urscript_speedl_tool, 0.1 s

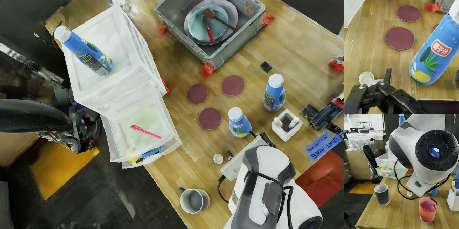R -59 834 159, -40 64 66, 80 -12 59, 83. Camera 979, -32 90 30, 94 33 0

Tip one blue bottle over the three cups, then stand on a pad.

speedl(in_tool([0.009, 0.059, 0.095, -0.30, 0.34, 0.45]), a=5)
rq_move(1)
